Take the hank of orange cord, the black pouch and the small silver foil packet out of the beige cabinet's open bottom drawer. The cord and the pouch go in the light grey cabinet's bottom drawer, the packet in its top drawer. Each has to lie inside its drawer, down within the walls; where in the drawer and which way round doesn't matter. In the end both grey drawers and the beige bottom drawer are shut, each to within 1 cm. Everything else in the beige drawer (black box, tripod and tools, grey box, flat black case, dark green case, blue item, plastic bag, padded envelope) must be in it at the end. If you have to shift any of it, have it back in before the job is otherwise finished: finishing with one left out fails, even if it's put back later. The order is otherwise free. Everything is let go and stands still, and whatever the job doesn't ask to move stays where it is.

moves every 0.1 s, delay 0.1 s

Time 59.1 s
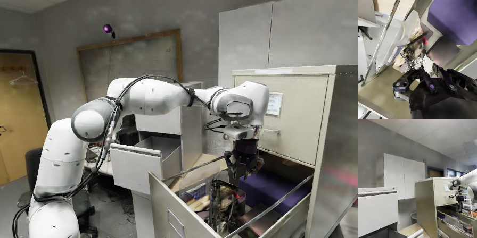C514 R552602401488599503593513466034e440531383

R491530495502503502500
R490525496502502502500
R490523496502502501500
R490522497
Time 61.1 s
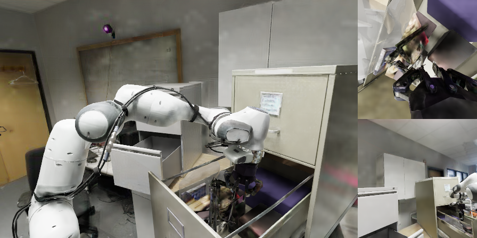C514 R550619400486599505591515462034e441532384

R497496499
R499498499
hold
hold
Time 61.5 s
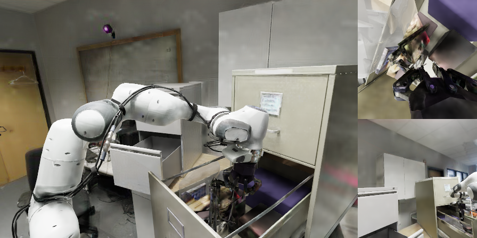C514 R549617400486599506591515462034e440531383

hold
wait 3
R501511500
R500520500
R499529501
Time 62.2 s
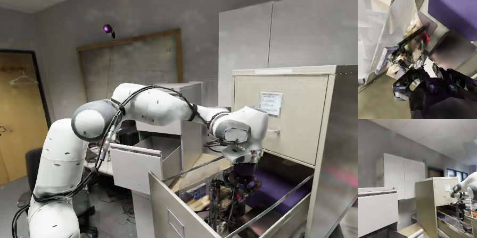C514 R549620400486599505591515462034e440531384

R498533501500499500500
R499525501
R499522502
R499519502
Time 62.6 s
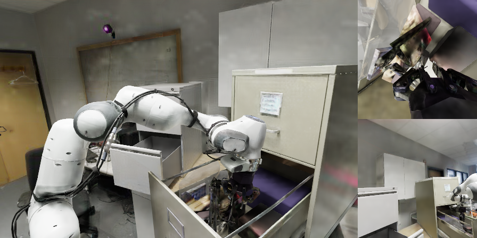C514 R548628400486599505591514461034e440532384

R499518502
R500514502
R500513502
R500512503501497500500
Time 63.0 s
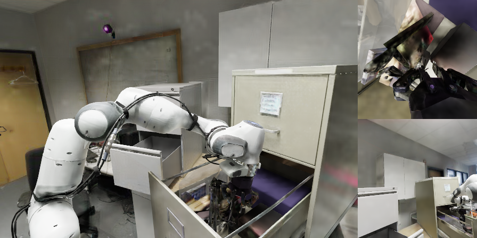C514 R547631400487599505591514460034e440532385

R500512503501497500500
R501512503501497500500
R501512503500497500500
R501513503500497500500
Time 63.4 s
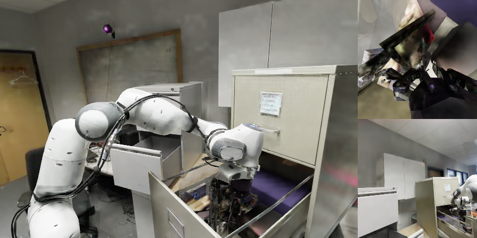C514 R547634400487599505591514461034e441532385

R501511503501497501500
R501508503
R502506502
R503504501501497500466
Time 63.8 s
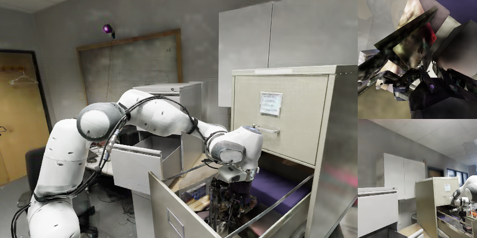C514 R547636400486599505591515461033e441533386

R503503501501497500466
R502503501500498500469
R502502501500499500478
R502502500500499500486
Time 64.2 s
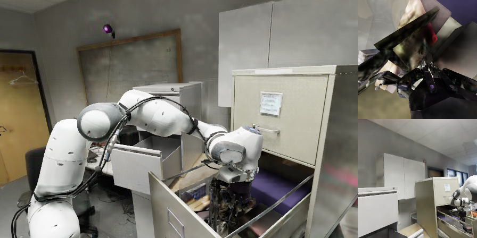C514 R547636401486599505592515463011e441533386

R502502499500500500490
R502502500500500500490
R502502500500500500490
R502502500
R502502500
R502502500
R502502500
R502502500
R502502500
R502502500
R502502500
R502502500
R502502500
R502502500
R502502500
R502494500
R503485501
R504471501
R504457502
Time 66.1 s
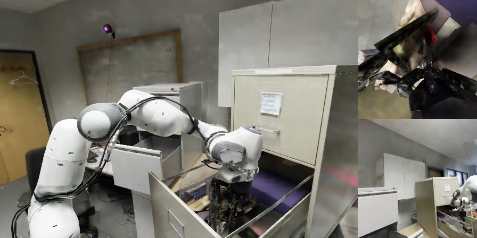C514 R548634401488599506592514463011e441532385

R501445501
R498437499
R496431496498501502490
R495429493497502502490
